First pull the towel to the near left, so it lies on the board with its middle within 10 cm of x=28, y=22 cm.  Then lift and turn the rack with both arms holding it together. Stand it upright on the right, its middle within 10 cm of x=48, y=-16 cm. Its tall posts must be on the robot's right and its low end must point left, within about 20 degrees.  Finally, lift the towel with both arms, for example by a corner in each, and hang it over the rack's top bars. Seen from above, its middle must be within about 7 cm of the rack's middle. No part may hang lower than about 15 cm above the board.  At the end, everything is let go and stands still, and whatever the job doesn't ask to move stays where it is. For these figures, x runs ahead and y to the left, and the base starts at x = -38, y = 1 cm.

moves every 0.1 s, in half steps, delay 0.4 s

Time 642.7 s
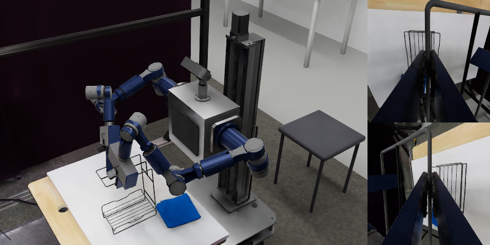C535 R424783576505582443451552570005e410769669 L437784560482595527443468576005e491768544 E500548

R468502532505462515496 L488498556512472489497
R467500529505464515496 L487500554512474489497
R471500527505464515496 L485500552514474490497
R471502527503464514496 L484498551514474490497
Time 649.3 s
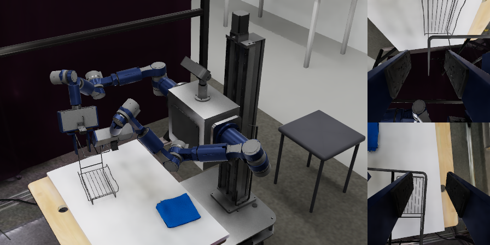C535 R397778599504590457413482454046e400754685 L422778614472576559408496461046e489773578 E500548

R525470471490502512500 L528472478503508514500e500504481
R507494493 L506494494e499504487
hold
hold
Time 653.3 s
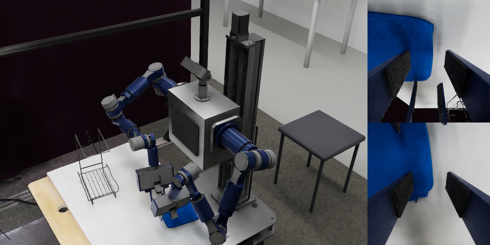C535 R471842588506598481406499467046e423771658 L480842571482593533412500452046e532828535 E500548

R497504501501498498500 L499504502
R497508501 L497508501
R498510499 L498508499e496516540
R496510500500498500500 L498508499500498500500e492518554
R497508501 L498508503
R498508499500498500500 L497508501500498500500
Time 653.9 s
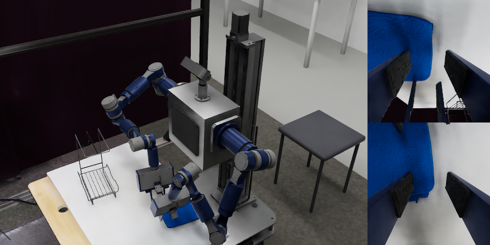C535 R472843588507598481406500466046e423772659 L480842571482592533412500452046e532829537 E500548

R496510500 L497508501e497510534
R497508501500498500500 L498506499e495510542
R500508500 L499506502
R500508500 L500510500
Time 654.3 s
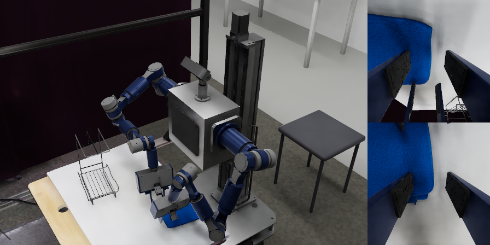C535 R471844587508598481407501464046e423773659 L479844570481593533413500451046e532831543 E500548

R500510500 L500510500
R500510500 L500510500e503508525
R500510500 L500510500e502508530
R500510500 L502510501
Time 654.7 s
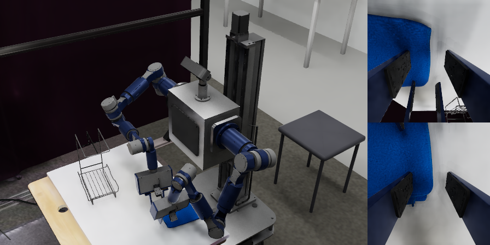C535 R471846587508598481407501464046e423774659 L479846571481593533413500451046e532833548 E500548

R500510500 L502510501
R500510500 L500510500
R500500500 L500500500
R500500500 L500500500
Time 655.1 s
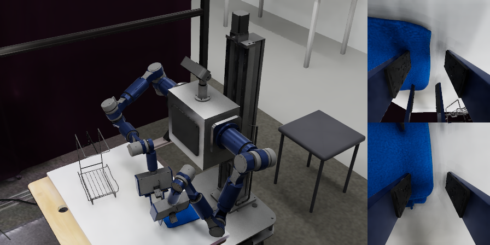C535 R471848587508598481407501464046e423775659 L479848570481593533413500451046e533834550 E500548

hold
hold
hold
R500502500 L500502500
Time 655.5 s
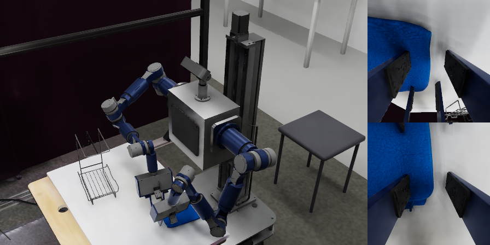C535 R471849587508598481407501464046e423775659 L479849571481593533413500451046e534834551 E500548

R500502500500500500460 L500502500500500500460
R500502500500500500460 L500500500500500500460
R496500500500500500477 L500500500500500500477
R499502502500498500490 L502502501500500500491
R500498500500500500490 L502502501500500500493
R502500501500500500490 L500500500500500500493
L500500500500500500493
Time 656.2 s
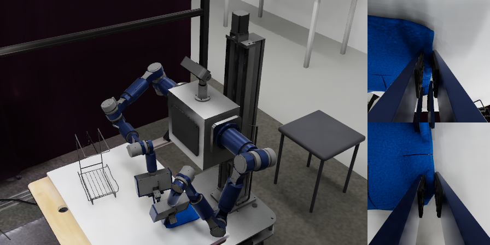C535 R470849587508598481407501464011e422775660 L478849571480592533413499450009e534834551 E500548

R500488500 L500488500
R500476500 L500476500
R500484500 L500486500
L498496499e494498510
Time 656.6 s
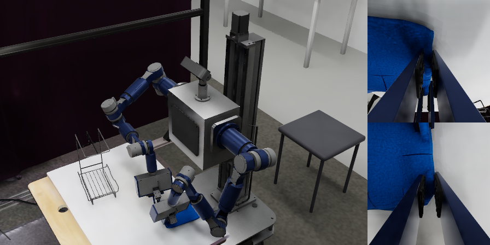C535 R470849587508598481406501465011e422775660 L478849571480592533413499450009e533834551 E500548

Le496500510
hold
hold
hold
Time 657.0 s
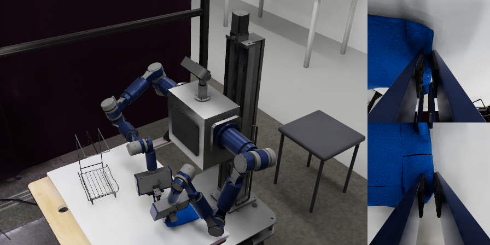C535 R471847587509598481406502465011e422774659 L479846571481593533413500451009e532834551 E500548

R480474502494500513490 L478474505494502513493
R459450505486502526490 L456448510487504525493
R449430513484502528490 L447428516484504528493
R446416522487504527490 L444418521486504529493
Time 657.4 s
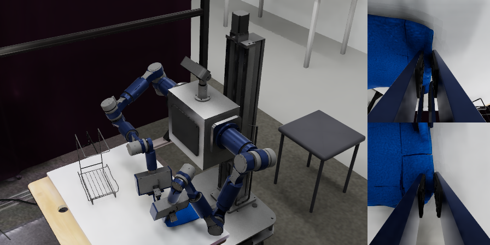C535 R471847587509598481406502465011e422772660 L479846571481593533413500451009e530833552 E500548

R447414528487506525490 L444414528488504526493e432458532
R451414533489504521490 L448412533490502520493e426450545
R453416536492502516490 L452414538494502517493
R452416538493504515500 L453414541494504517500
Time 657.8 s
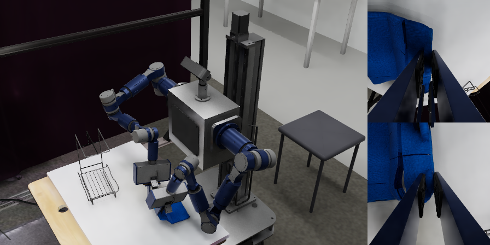C535 R461833590489595472408479467011e418763662 L469833574464590524414478454009e522827553 E500548

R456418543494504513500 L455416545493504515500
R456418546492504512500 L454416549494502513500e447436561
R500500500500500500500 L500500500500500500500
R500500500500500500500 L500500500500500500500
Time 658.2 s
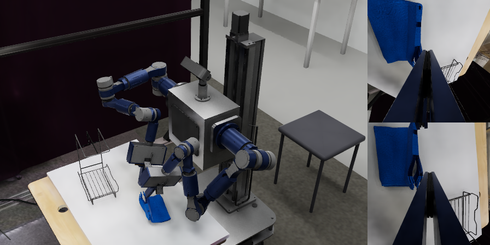C535 R449813599474590466411463471000e413750668 L457812583452585519417462459000e508816561 E500548

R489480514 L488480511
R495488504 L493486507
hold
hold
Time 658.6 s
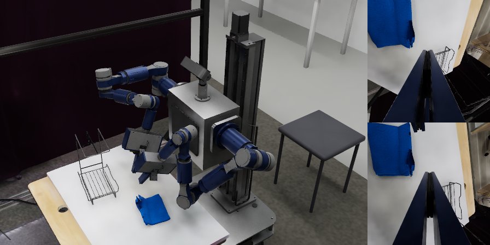C535 R445806603470589465413460472000e411744672 L454806586449584518418459461000e502810566 E500548

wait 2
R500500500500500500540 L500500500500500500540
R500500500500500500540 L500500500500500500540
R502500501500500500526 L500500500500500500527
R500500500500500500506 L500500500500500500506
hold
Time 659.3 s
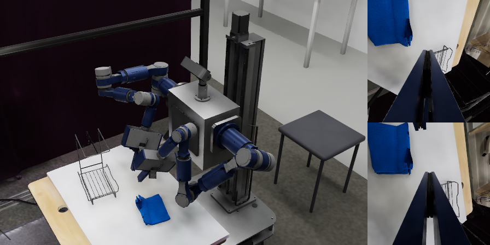C535 R445805603470588464413459473019e411743672 L453805587448584518418458461019e501809566 E500548

hold
hold
hold
hold
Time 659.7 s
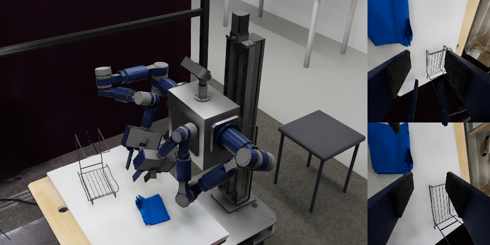C535 R445805603470588464413459473045e411743672 L453805587448584518418458461046e501809566 E500548

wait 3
L502510494500500496500e504504493
L508538477501500487500e513516475
L519568455506500475500e526530455
L531586439509500468500e537536438
L542590430513498465500e546536427
L549582431516498467500e551534428
L547566437518498471500e549526434
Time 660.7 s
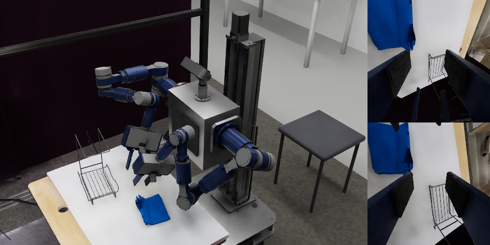C535 R445805603470588464413459473045e411743672 L455812582457588520414467460046e505812560 E500548

L540544452516496479500e539518449
L525524471509496489500e525510471
L509508489e511504490
hold
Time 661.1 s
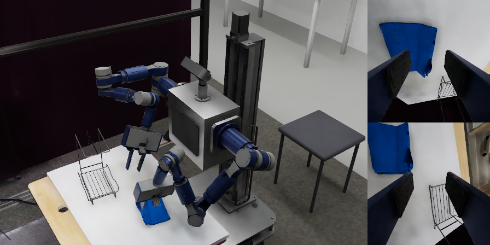C535 R445805603470588464413459473045e411743672 L464830568479593530410494457046e513819548 E500548

hold
hold
hold
R506508494501500498500e502512494
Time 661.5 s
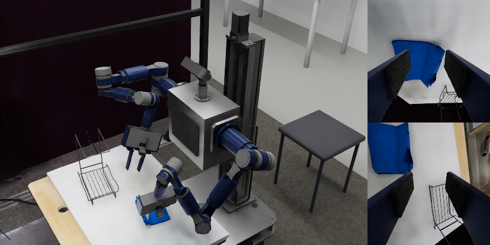C535 R445805603470588464413459473045e411745672 L468833564483593533411500455046e517821542 E500548

R524530477504498490500e507542478
R545556460506498483500e518578461
R562580452510498478500e531610451
R579596453513498473500e546626451
R590604463517500470500e561628456
R596600476518498471500e572618465
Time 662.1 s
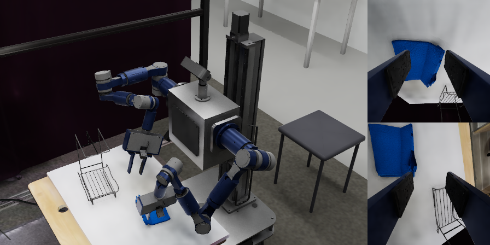C535 R451814597478592467410468471045e415757666 L468833564483593533411500455046e517821542 E500548

R590588489519498474500e572600477
R578568497516500479500e562576485
R551542502509500487500e540544492
R522516502e513516499
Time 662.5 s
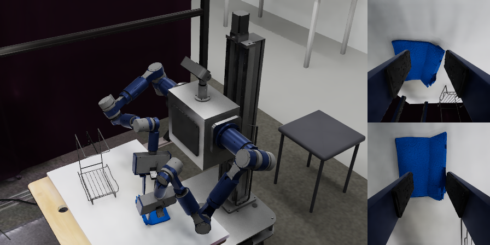C535 R470835590498598478406491467045e426779659 L468833564483593533411500455046e517821542 E500548

hold
hold
hold
hold
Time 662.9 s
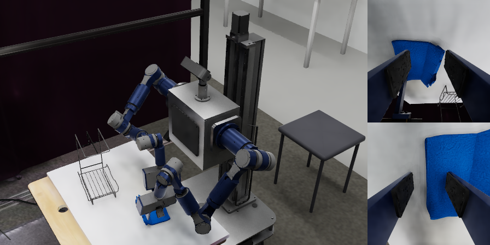C535 R478842590506599484406500467045e434789656 L468833564483593533411500455046e517821542 E500548

R498504499
R498508499
R498508499
R498510499
R498510499
R499510502
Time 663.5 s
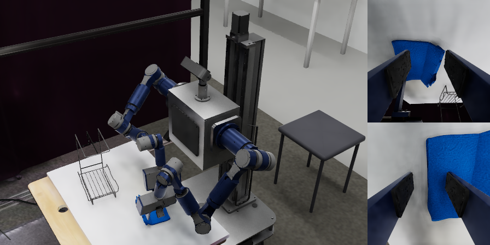C535 R479843590506598484406501467045e434790656 L468833564483593533411500455046e517821542 E500548

R499510502
R498506499
R498506499
R500508500
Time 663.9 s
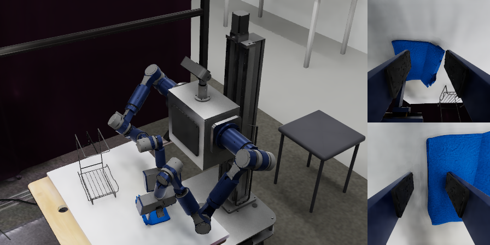C535 R479845590506598484406501467045e434790657 L468833564483593533411500455046e517821542 E500548

R500510500
R500510500
R499508502
R499510502
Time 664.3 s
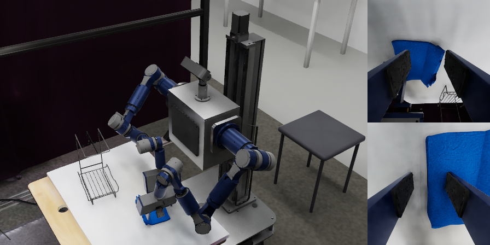C535 R479846590506598484406501467045e434791657 L468833564483593533411500455046e517821542 E500548

R500510500
R500510500
R500510500
R500500500
